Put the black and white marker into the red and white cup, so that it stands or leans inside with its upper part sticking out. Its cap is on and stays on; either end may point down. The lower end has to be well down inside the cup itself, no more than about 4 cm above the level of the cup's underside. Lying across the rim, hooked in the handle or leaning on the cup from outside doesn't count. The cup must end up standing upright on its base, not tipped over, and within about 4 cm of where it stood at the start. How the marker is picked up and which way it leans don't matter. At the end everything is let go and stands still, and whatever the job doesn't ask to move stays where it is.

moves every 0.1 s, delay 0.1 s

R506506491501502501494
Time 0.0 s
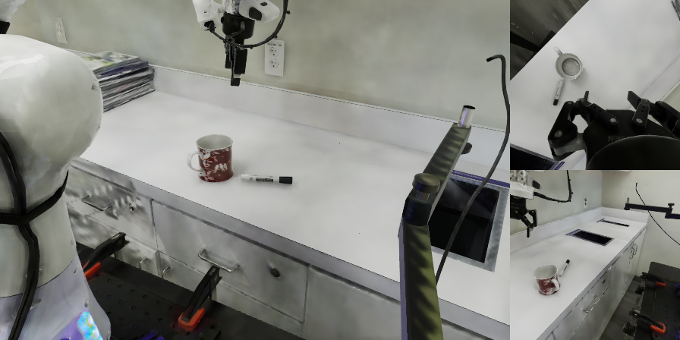C528 R487574506484597520480477595088e454469389

R513512482502504502494
R525523466504507505488
R534529454504508508493
R539533444503509510488
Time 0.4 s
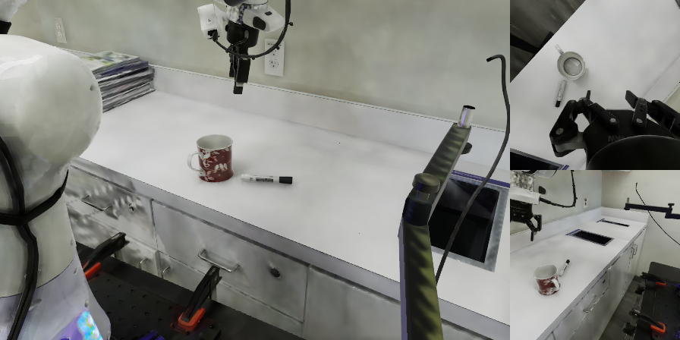C528 R490580501482596522484476596078e456469389

R539533442502509512494
R537533445499509513489
R534535449497508515494
R532540455493508517489
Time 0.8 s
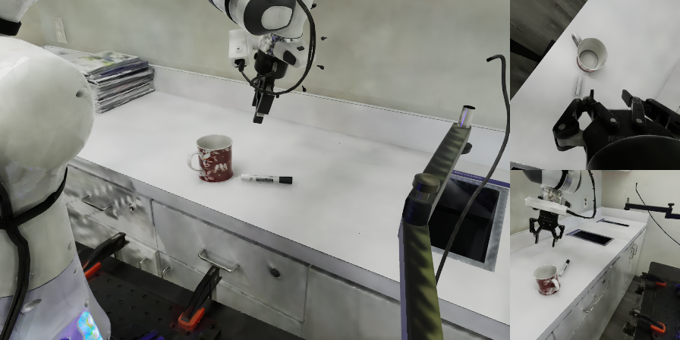C528 R504592484474594523497476597065e463469386

R532546460491508520494
R531547471489507519491
R531547482489506519500
R525540495490505516500
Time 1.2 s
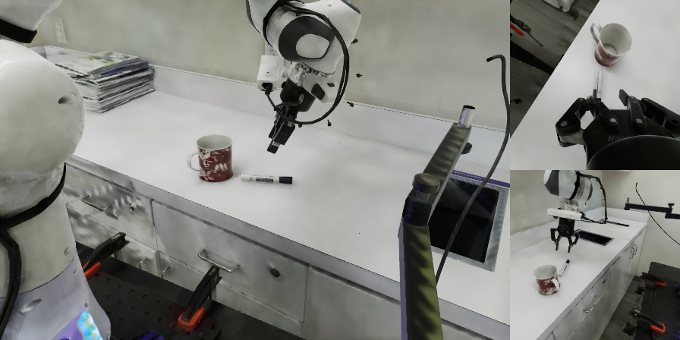C528 R513605468459590515509487599054e472476388

R520535503491505514500
R514524509493504510500
R511516511495504507500
R508507510496503505500
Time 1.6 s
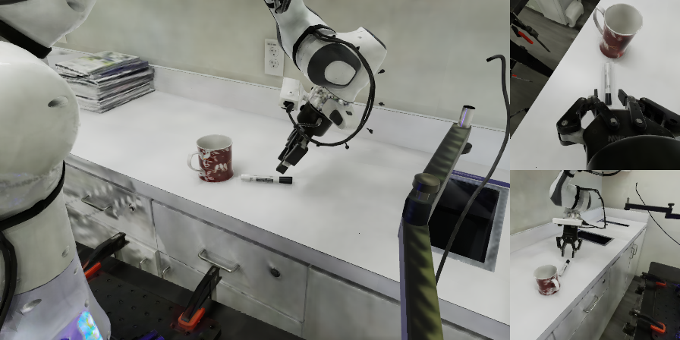C528 R517616466449585510513497599052e481487393

R507500507498502503500
R506497505498502502500
R506496503499502502500
R505496502
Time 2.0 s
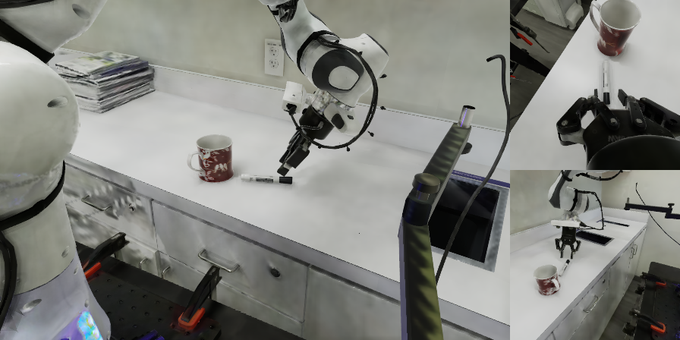C528 R518618468447585509514499599052e482491394

R504497501
R504498501
R503499501
hold
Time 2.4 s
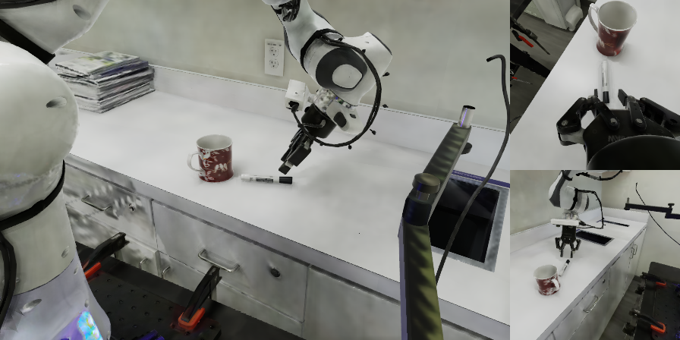C528 R519617468446584509515499599052e483492394

hold
hold
hold
hold
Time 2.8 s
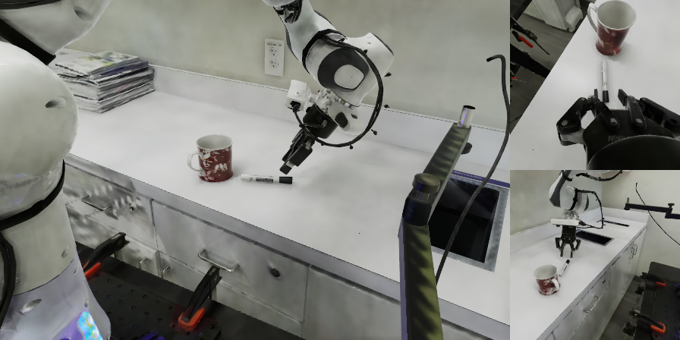C528 R519617468446584509516500599052e483493395

hold
R499508501
R499516501500499500500
R499522502
R500525502
R501522503
R503518504
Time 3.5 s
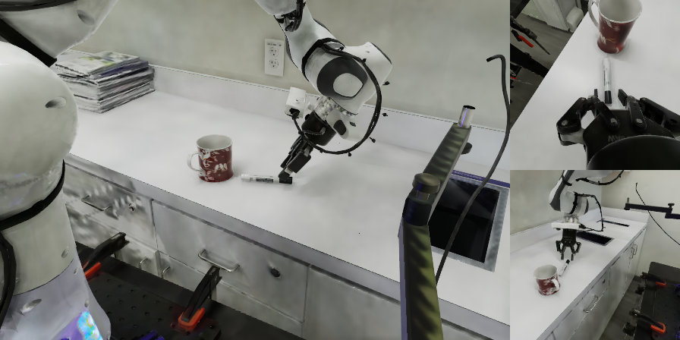C528 R518622467445583507516502599052e484496396

R504512505
R504508505502499498500
R503505505503499498500
R503503505503499498500
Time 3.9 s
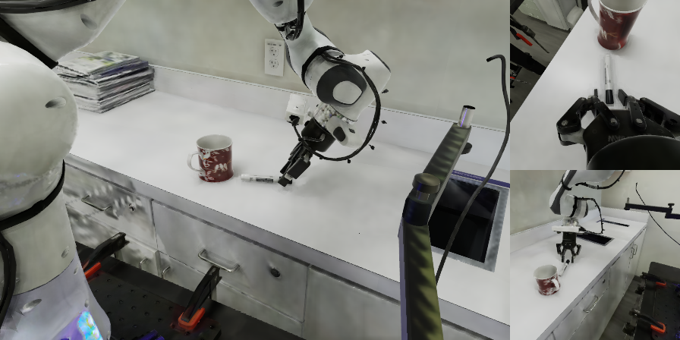C528 R518625467445583507515503599052e485498397

R503503504503499498460
R503503504503499498460
R502503503502499498460
R501503502502499499461
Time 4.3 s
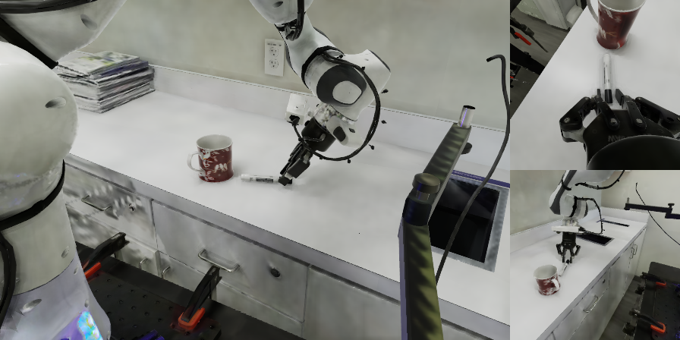C528 R519626468445583507515502599035e485498397

R501502501502499499471
R501501500501499500480
R500501500501500500483
R500501500501500500483
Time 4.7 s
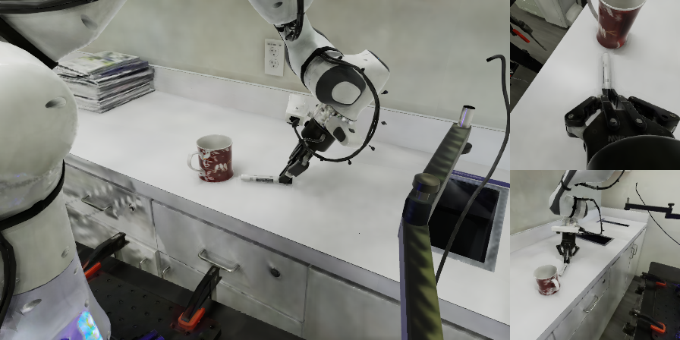C528 R519626468446584507514500599017e485498397

R500501500500501500483
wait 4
R502490498500501499490
R504478498500500497490
R505462497500500488490
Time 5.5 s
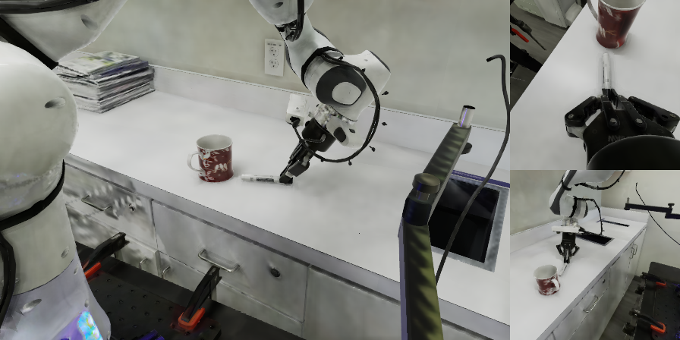C528 R520626469446584508515500599017e484497397

R504446495499500480490
R497433491498500473490
R489426488496500470490
R479424486495501469490
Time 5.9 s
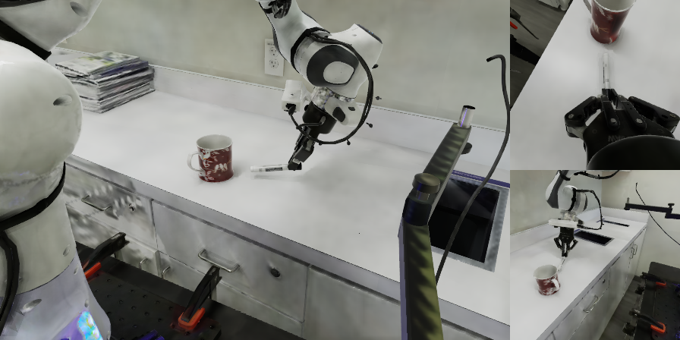C528 R525616472464592511515494599017e478488395

R474426485495502470490
R469429485495503470490
R466431486495503470490
R461435488495503470490
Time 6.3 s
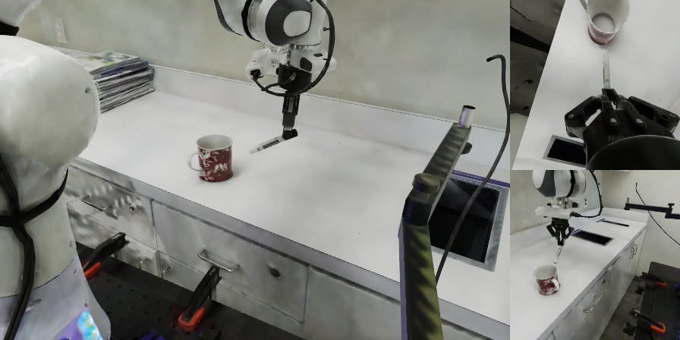C528 R520596473496600507513493599017e460470388

R456437492495503471490
R449444496495503472490
R446449499495503472490
R447462499493504474490
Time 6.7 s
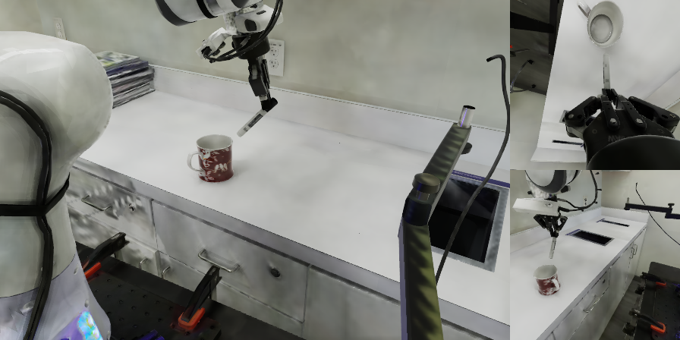C528 R507580476527596502512494599017e446461380

R451472500493504476490
R464484500494504479490
R476491501494504482490
R490494501495503486490
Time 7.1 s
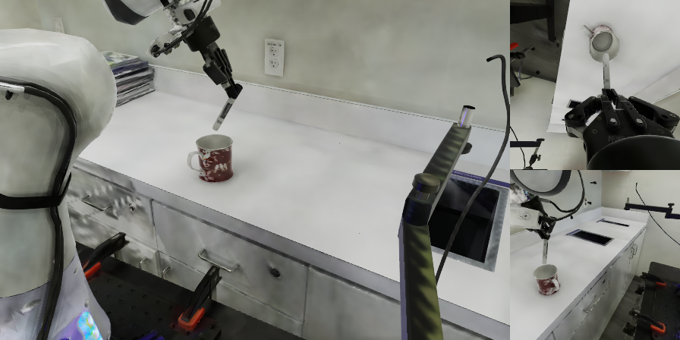C528 R489574478547588497512498599017e437459378

R499496503496503488490
R506494503497503491490
R509492502498503493490
R509489501499502494490
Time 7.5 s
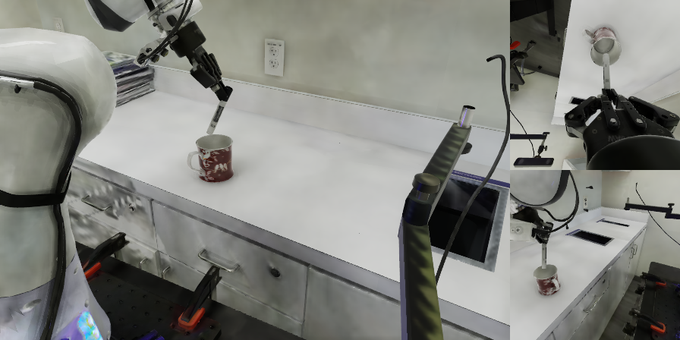C528 R485576478552585494512500599017e434460380

R509488500499502494490
R508488500499502494490
R508488499499502495490
R506490500499502496490
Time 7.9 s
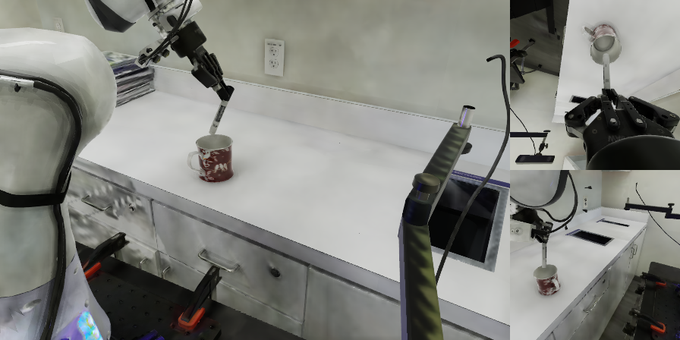C528 R486575478554584493513500599017e434461381

R503494500
R502497500
hold
hold
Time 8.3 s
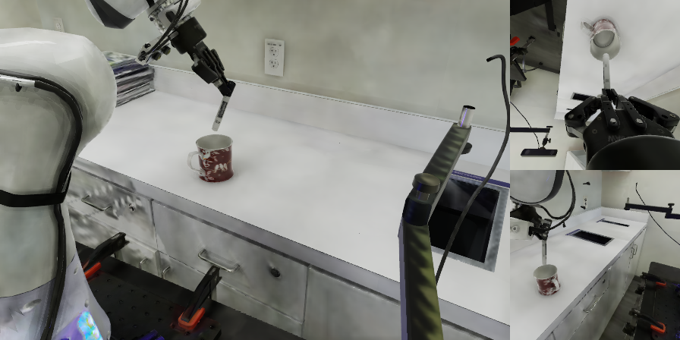C528 R487573478557582492515500599017e434461381

hold
hold
hold
hold
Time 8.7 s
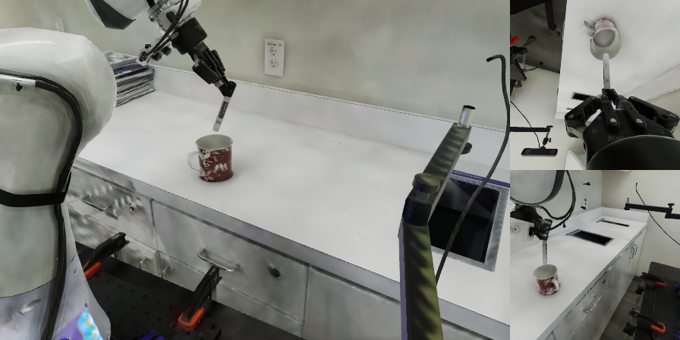C528 R487573478557582491515500599017e434461381

hold
R497516501
R495531501
R492549502
R489562502
R489561501
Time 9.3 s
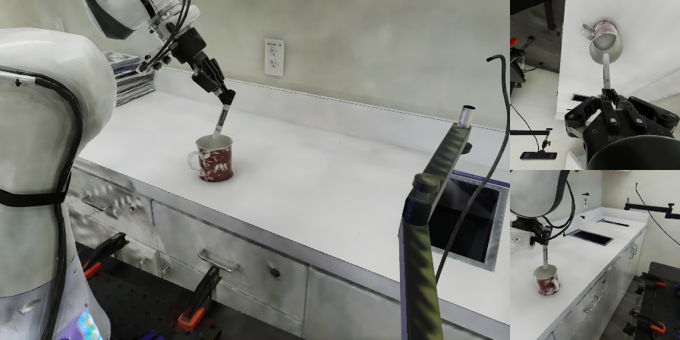C528 R486581478558581491515501599017e432463385

R489556501
R491541501
R493529502
R494516503502500502490
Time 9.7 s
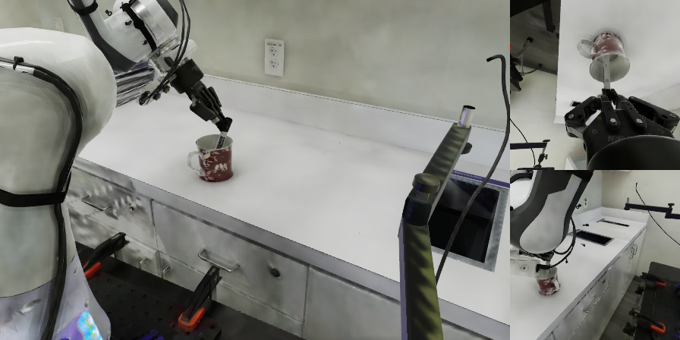C528 R484596478558581490515502599017e429469392

R495509504503500502490
R495504504503500502490
R496503503502499502490
R496503502502499502520
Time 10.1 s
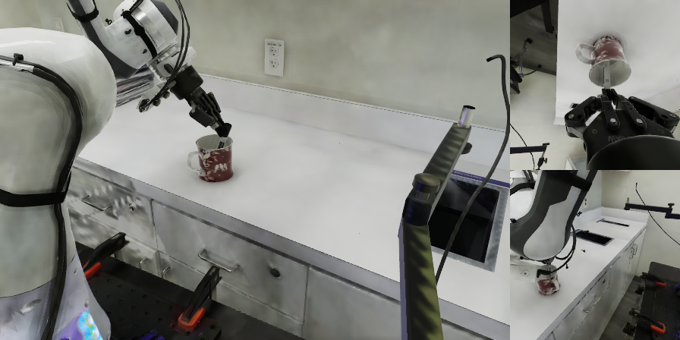C528 R484599478558581490515501599017e429471394

R496503502502499502520
R497503502502499502520
R497503500501500502512
R498502499
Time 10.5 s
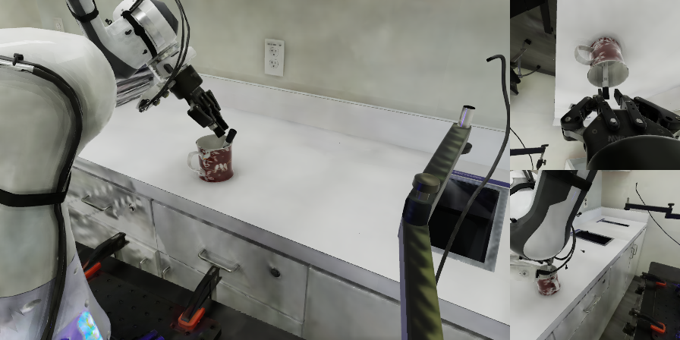C528 R483599479558581492514500599036e429471394

R499502498
R500502498
R501501497
R500501498
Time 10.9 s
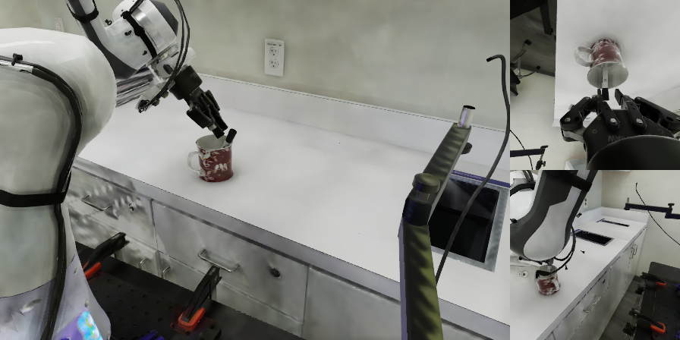C528 R483600479557582492514500599037e429471394

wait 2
R499499499
R493487500
R487475501
R480460501
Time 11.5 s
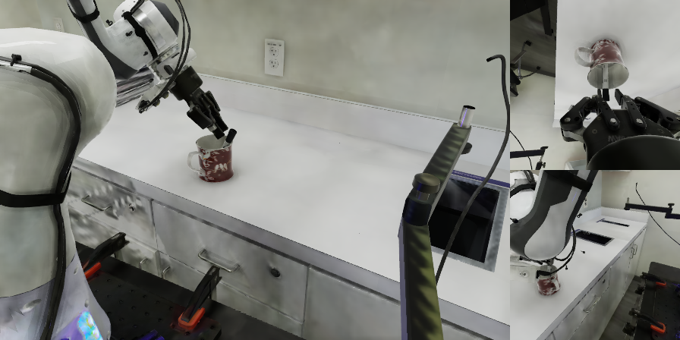C528 R482600479557582492514499599037e429470393

R474448500
R476451499499500500540
R479459498498500500540
R488475496497500500540
